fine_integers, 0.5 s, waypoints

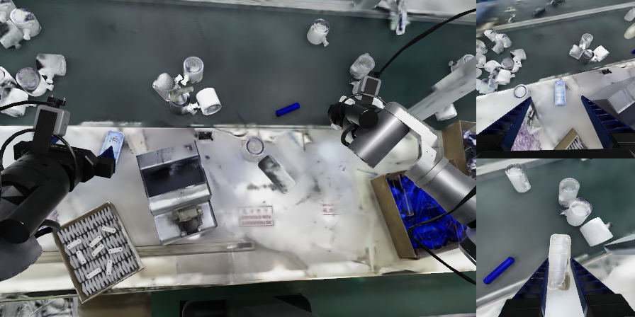R 507 -218 36, 58 -20 -79, -31 -95 1, 42. L 379 411 152, 68 -15 -72, -21 -98 0, 103. Camera 144 212 824, 28 -16 -95, -5 -99 15
50664,-21842,3584,28346,-4468,9727,4248,37892,41068,15239,28224,-3079,11481,10290

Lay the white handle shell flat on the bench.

44359,-20682,3698,29413,-1028,10210,0,37885,41087,15228,28227,-3077,11481,10304
